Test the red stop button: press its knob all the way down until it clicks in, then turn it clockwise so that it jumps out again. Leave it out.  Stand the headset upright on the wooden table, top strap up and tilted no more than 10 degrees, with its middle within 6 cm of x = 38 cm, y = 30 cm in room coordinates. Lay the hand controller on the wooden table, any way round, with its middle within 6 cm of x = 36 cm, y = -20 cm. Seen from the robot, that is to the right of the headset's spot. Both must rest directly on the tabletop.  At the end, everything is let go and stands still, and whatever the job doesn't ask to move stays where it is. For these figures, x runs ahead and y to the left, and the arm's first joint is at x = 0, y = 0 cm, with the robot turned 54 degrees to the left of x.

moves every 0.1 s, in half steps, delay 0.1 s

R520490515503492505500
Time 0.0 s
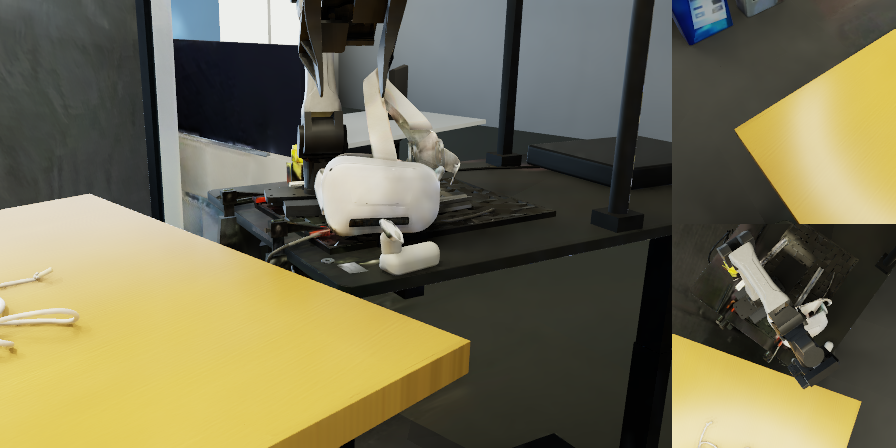C517 R505527472509565425401499487075

R541478529505484511500
R557470544505476515500
R557466548504474518500
R546472549502476519500
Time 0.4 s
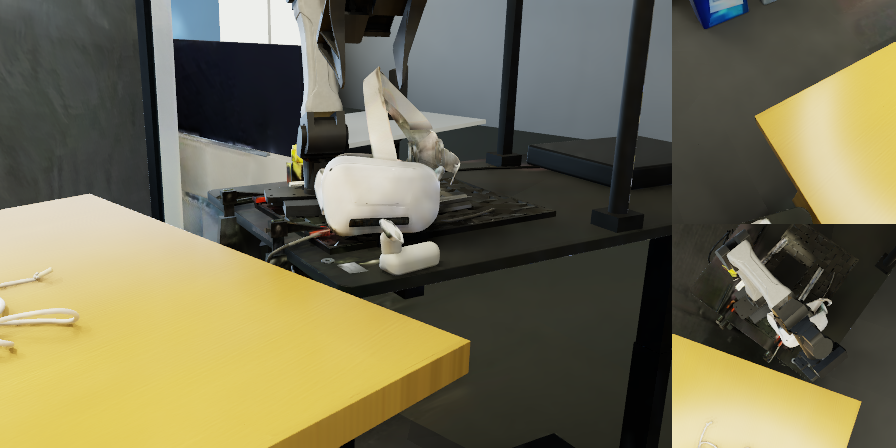C517 R514524479515570430403495475075

R543474552502476519500
R542478560502474519500
R540480559502474517500
R536484560502474517500
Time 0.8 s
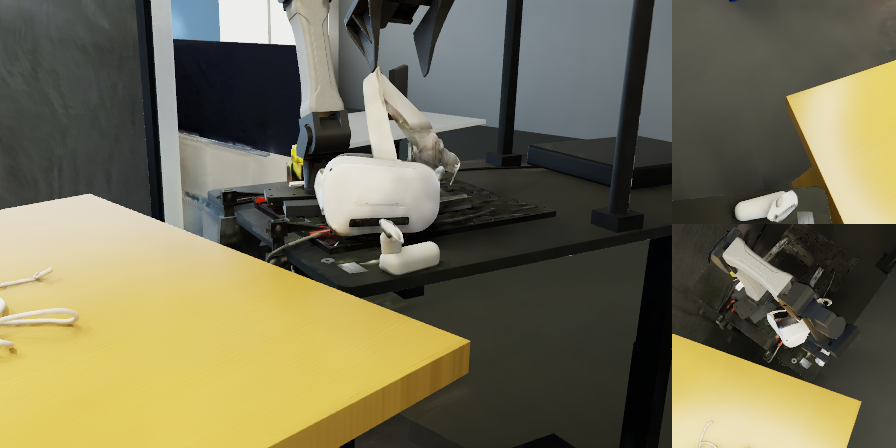C517 R522521488519573435409489461075

R536488565502472517500
R532492562503474514500
R530494566503474514500
R527496569503472514500
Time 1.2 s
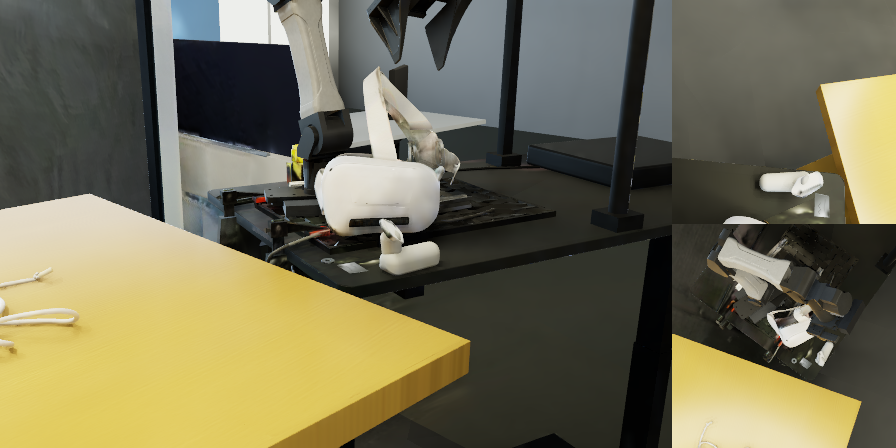C517 R530520501525577442419484444075

R525498566503474512500
R523502566503474510500
R522506572503474510500
R518508569504476509500
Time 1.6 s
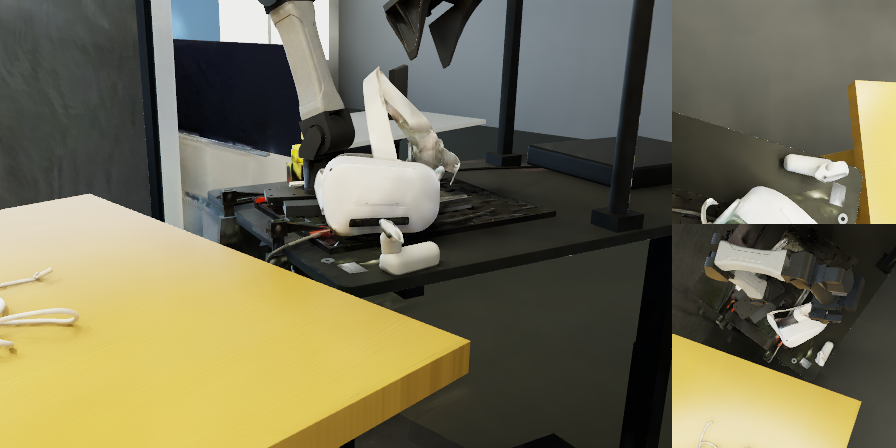C517 R536520513530580449432481429075

R512514570505476511500
R509520573506476513500
R507520570506476513500
R501526571506476513500
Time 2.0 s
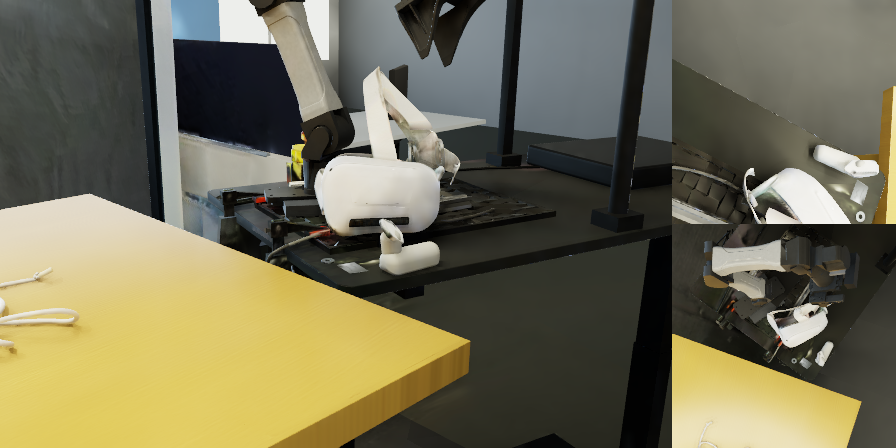C517 R539521524535583456445480419075

R496532575507476514500
R492536571507478514500
R488542571508478516500
R485544574508476516500
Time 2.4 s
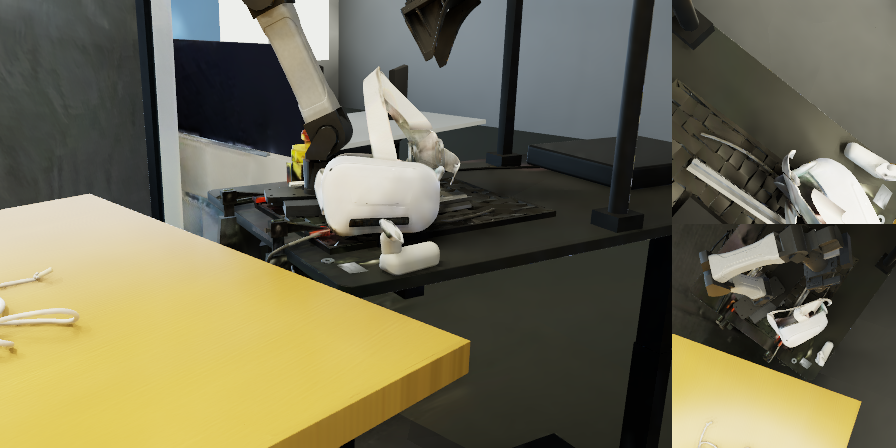C517 R540523538539586466462481410075

R482542569508476516500
R476542569508476516500
R471546574509476518500
R471544569509478518500
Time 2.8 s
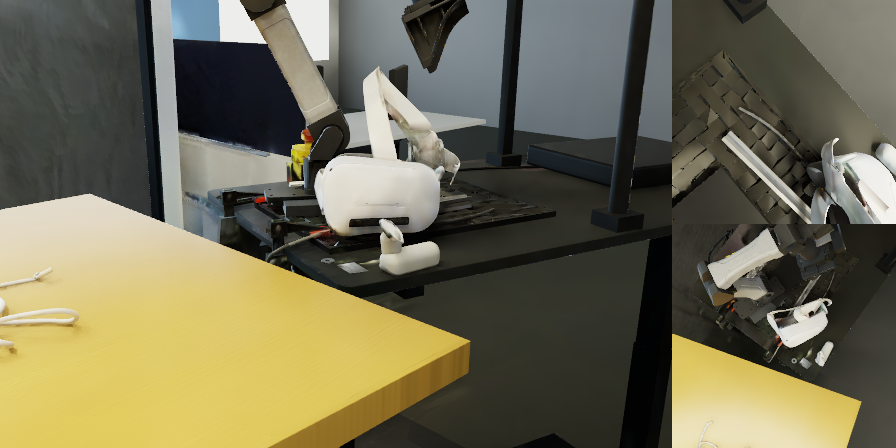C517 R538527551540589476480483404075

R467544569509478518500
R462546572509476518500
R458546569507476519500
R453544567508476521500
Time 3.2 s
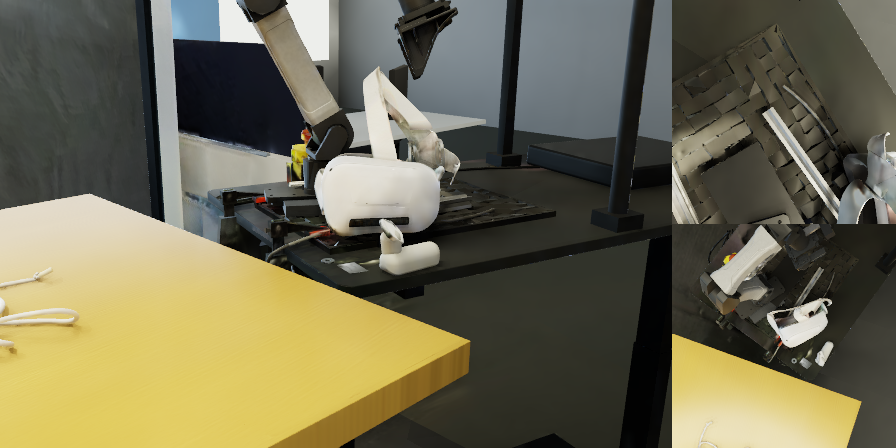C517 R535531563538591486497486401075

R446544568509476522500
R446544562508478521500
R439542558506478522500
R432540557505478524500
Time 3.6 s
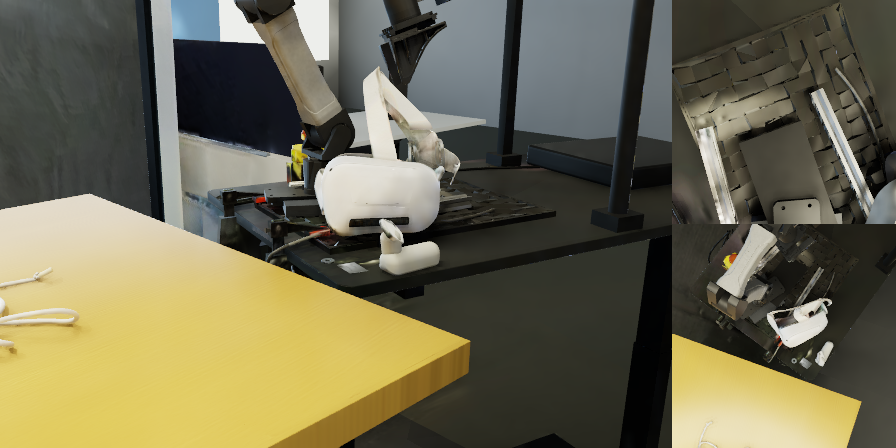C517 R529535574534594496514490402075

R432538553505480524500
R426538549503480525500
R421536547501478526500
R421536543501480526500
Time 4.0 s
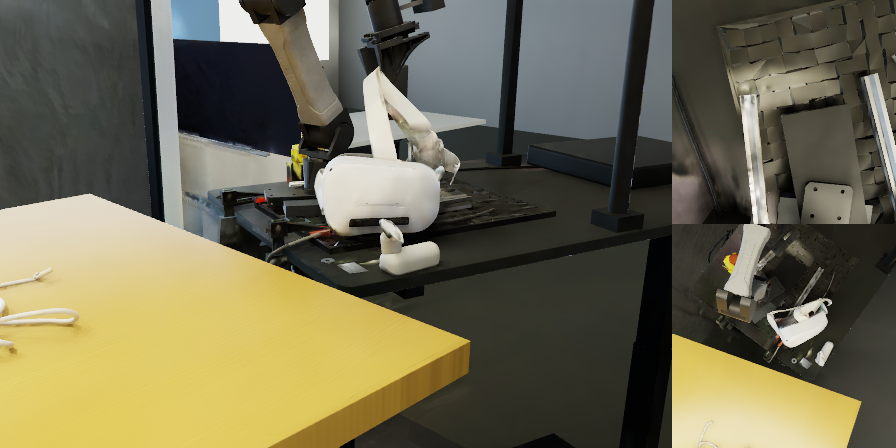C517 R519538584527596505531496405075

R416532538500480527500
R412530534496480529500
R410528530493480528500
R414526520493484526500
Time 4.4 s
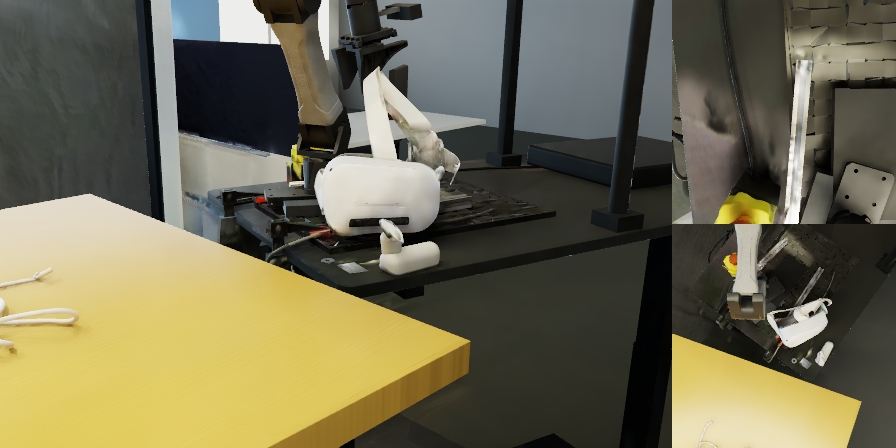C517 R507540592516598511546503411075

R425522510492488524500
R437520504490492520500
R446518499488494517500
R458518496489496514500
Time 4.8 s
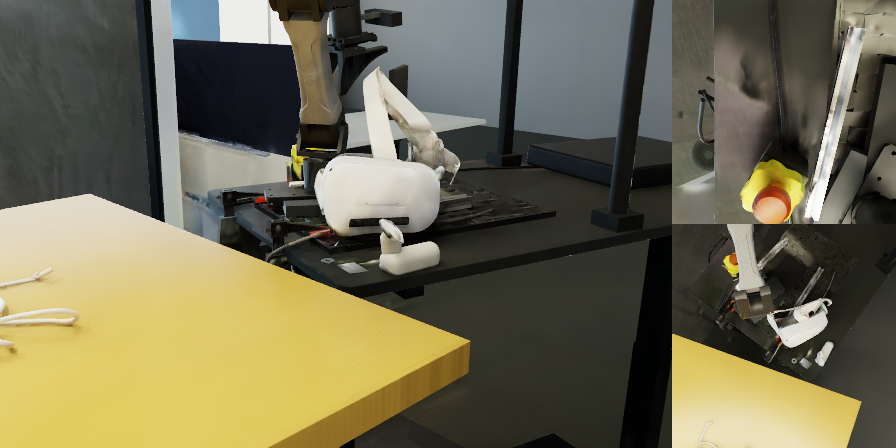C517 R497541595507599513553507416075

R466516494488498512500
R470514492489498510500
R471514492489496510500
R473512491489496510500
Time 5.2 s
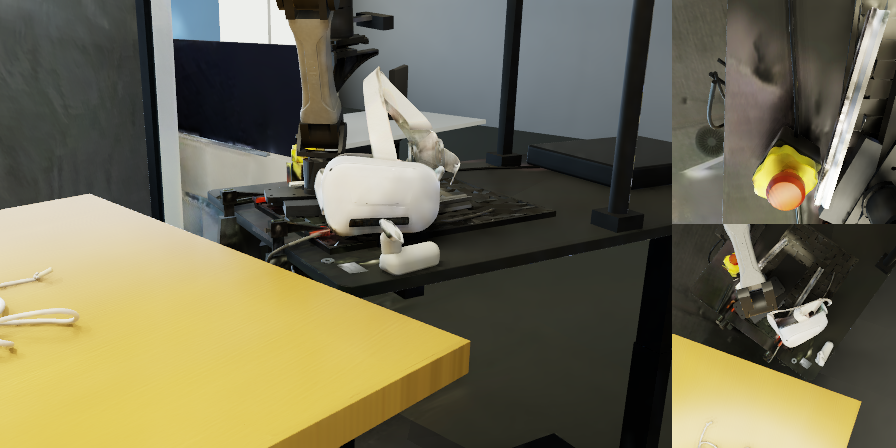C517 R493541596504599512555508417075

R474512493489496510500
R474512493491496509500
R479510493490498507500
R485510492492500506500
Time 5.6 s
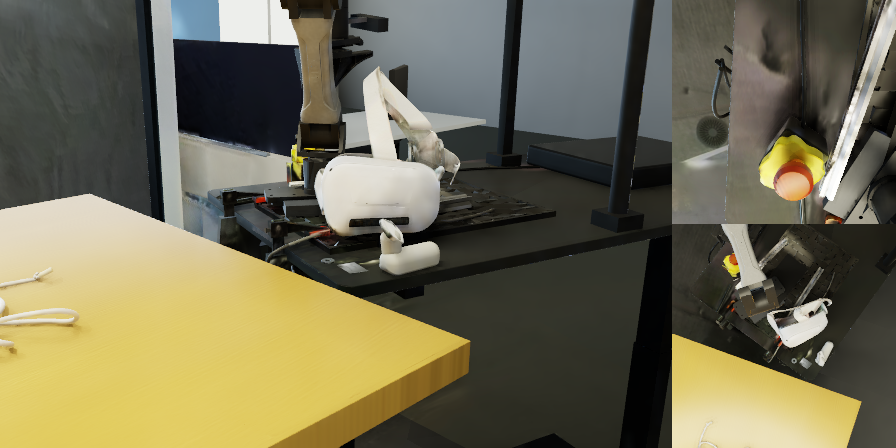C517 R491541596501599512557509418075

R489510492491500504500
R491510491491500504500
R494510492493500503500
R494510492493500503500
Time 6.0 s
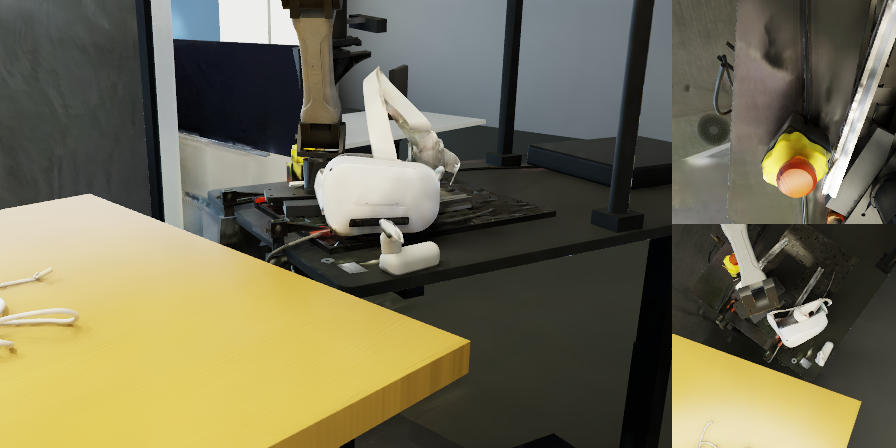C517 R490541596500599511557509418075

R494510492493500503500
R496510491493500503500
R497508493
R499506494
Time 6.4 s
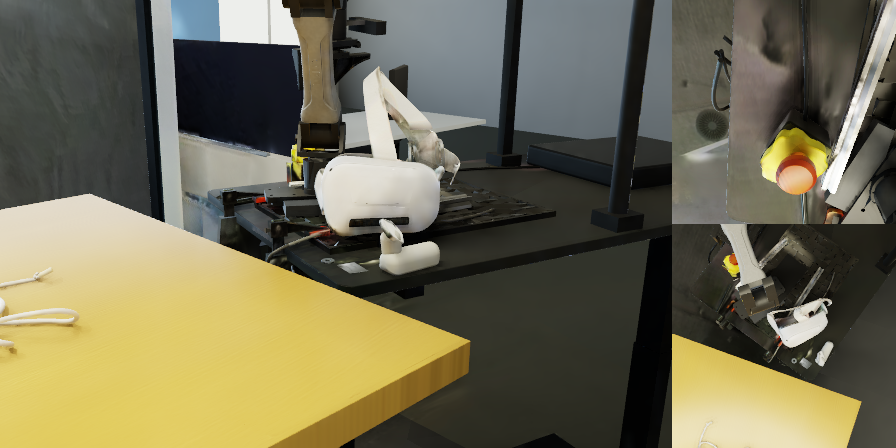C517 R489542596499600509557508418075

R501504497
hold
hold
hold
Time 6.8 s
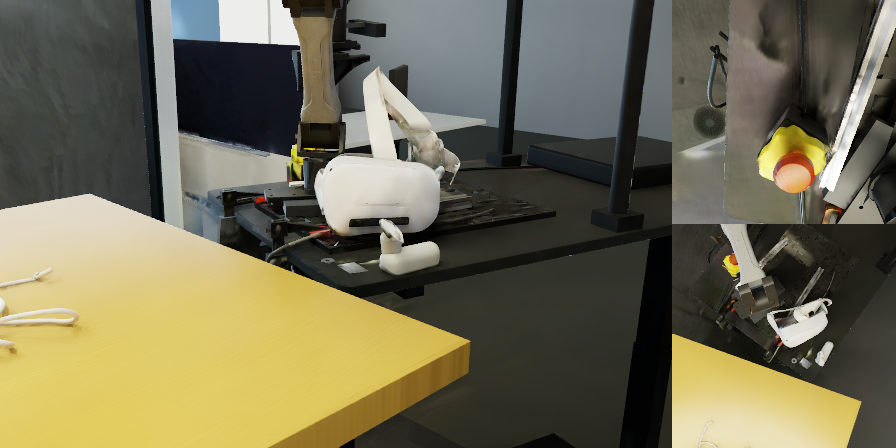C517 R489542595498600508557507418075

hold
R502518499499500498500
R502534499496500497500
R503554501494500496500
R505562502494500496500
R504546500496500495500
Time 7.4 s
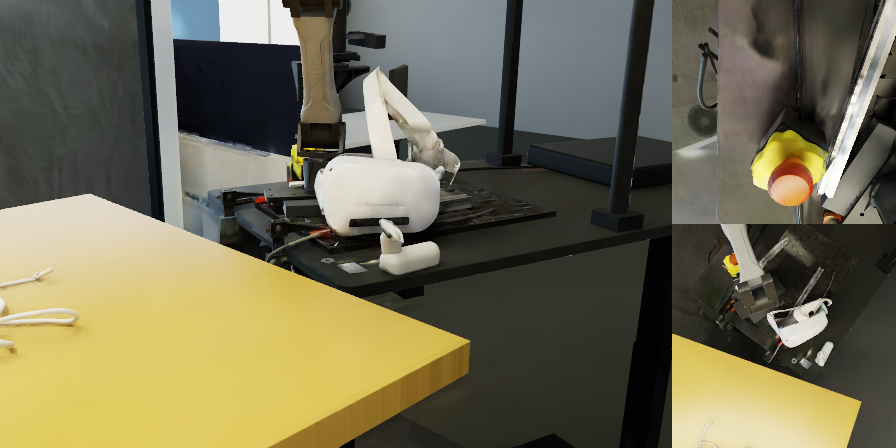C517 R489549595498600505557505418075

R504540500496500495500
R506536504
R505538502497500495500
R506532499496500495500
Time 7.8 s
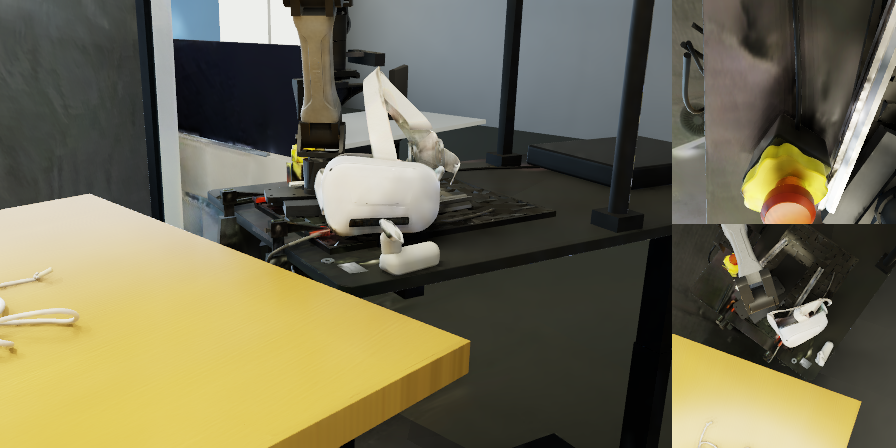C517 R489557595498600502557503418075

R506520504
R506518504
R507516505
R506518504499500494500
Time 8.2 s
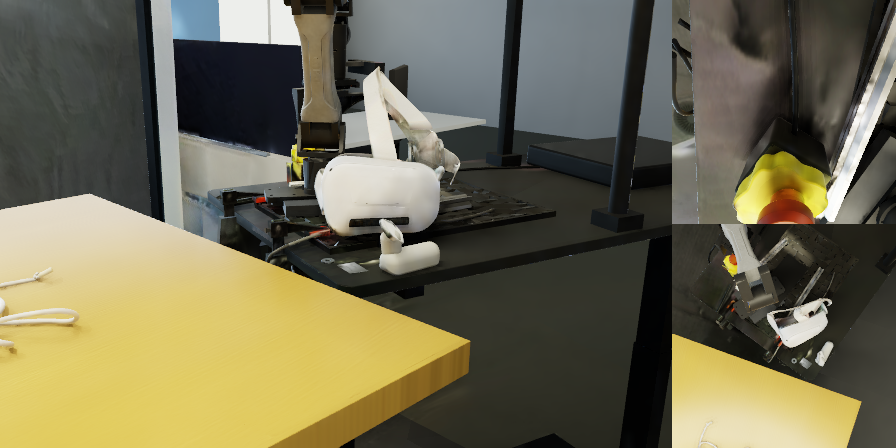C517 R489561594498600500557501418075

R506518504
R506520504
R508516503
R506510504
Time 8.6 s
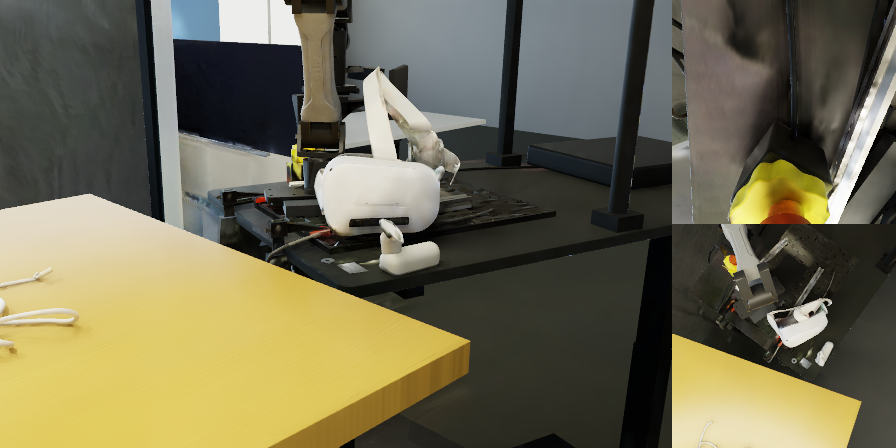C517 R489563594498600499557500418075

R507504505
R507502505
R507502505
R507502505
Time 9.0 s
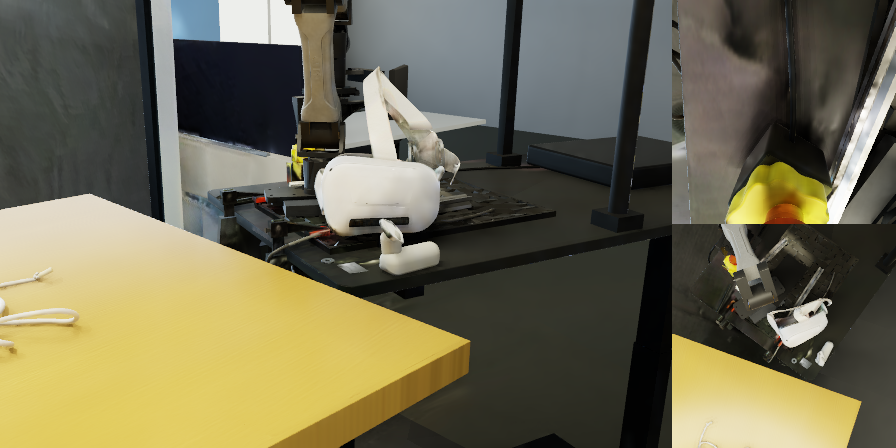C517 R489564594499600499557500418075

R506502504
hold
hold
hold
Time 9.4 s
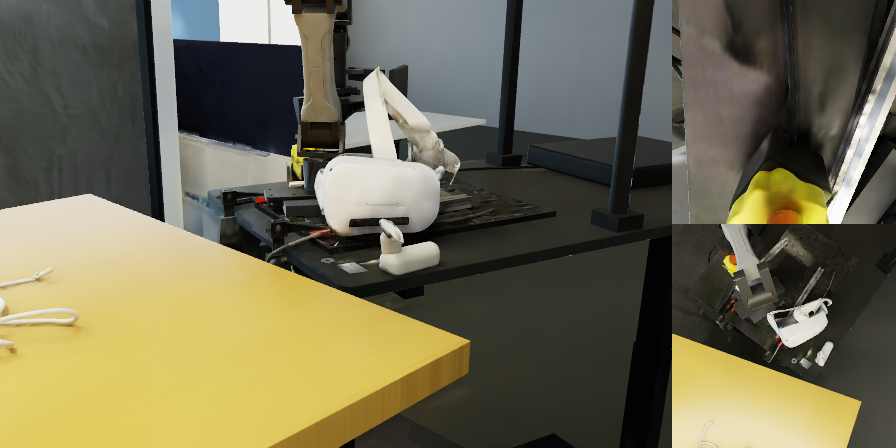C517 R490564595500600500557500418075

hold
R498500501498500501460
R498500501498500501460
R498500501500500500466
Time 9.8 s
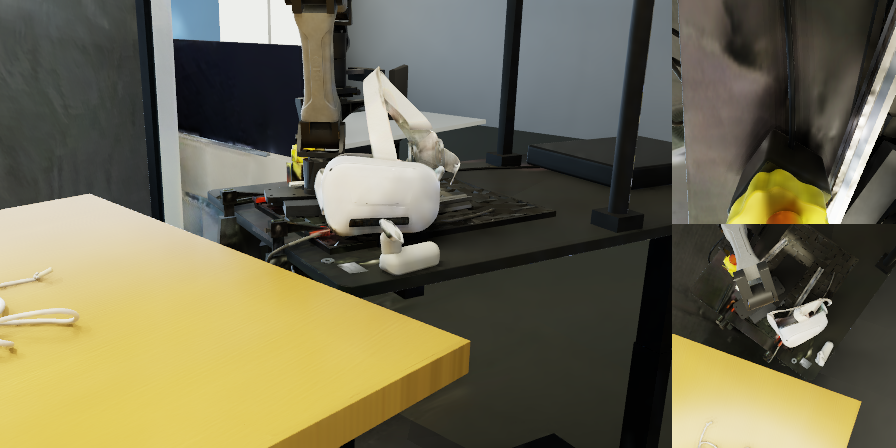C517 R490564595500600499557499418039

R500498500500500500487
R500498500500500500488
R500498500500498500488
R500498500500498500488
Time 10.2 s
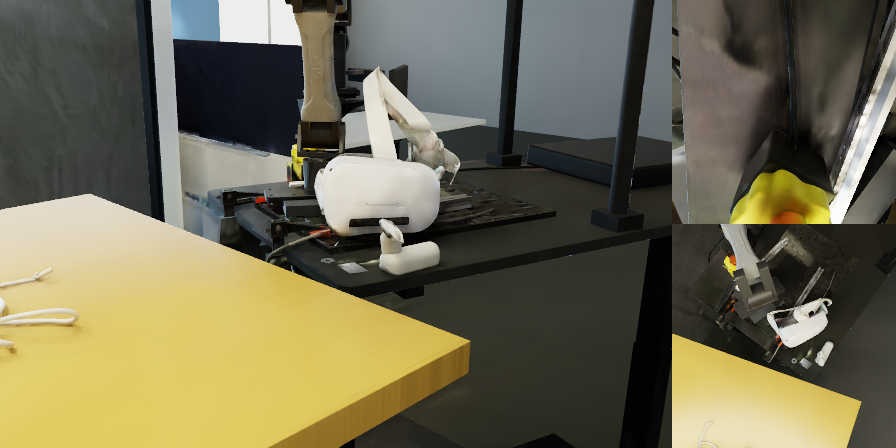C517 R490564595500600499557499418038

R500506500
R500514500
R500520500
R499526498
R499524498
R501516497
R501516497498530501490
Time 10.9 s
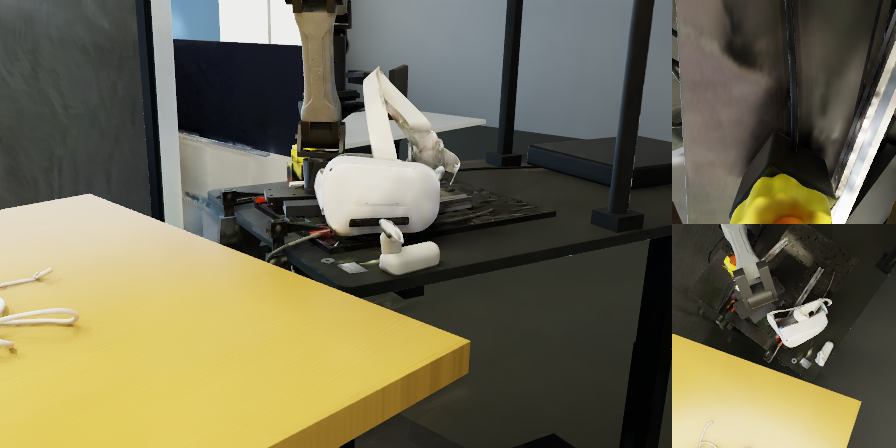C517 R490566595500600500557499418037

R499516498498560501490
R498514496498584501490
R498514496498598501490
R497514499498604501490
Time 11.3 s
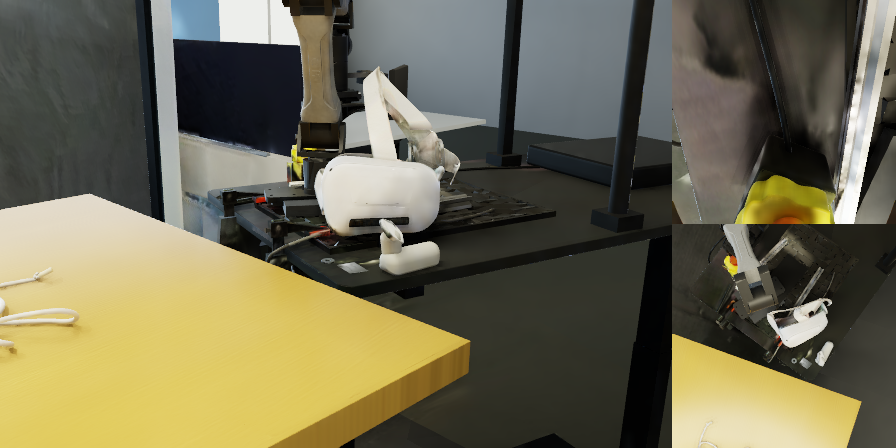C517 R490566595501600500530500404037

R497514499496604502490
R498510501497582504490
R498508501497562504490
R498502501497544504490
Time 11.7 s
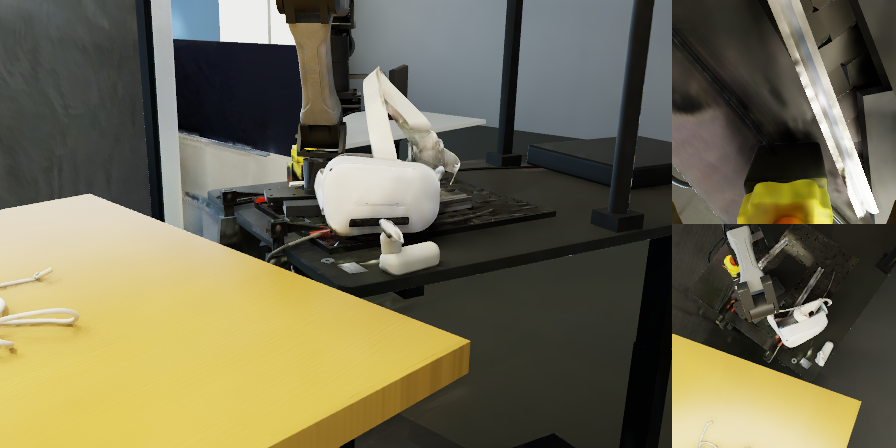C517 R490566594502600500490500401037

R498498501497536504490
R497494499499532503490
R500490500499528503490
R499490498501524502490
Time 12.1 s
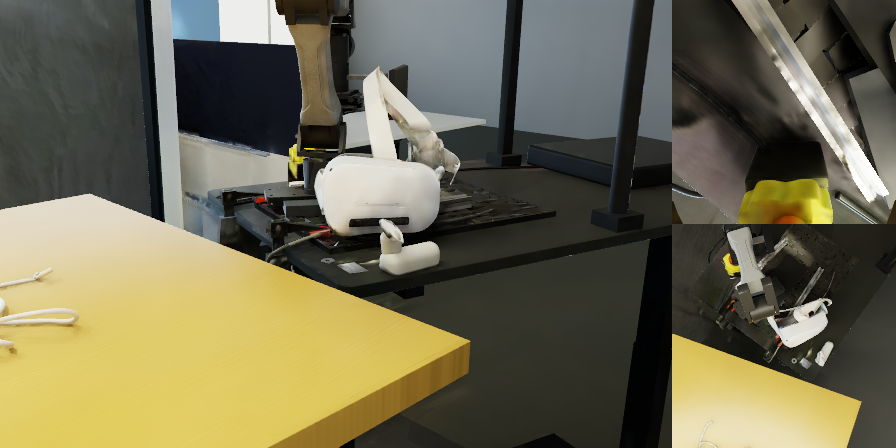C517 R489565595501600500475500403037

R500492500500522500490
R500494500500516500490
R502496499498512501490
R502496499500506500490
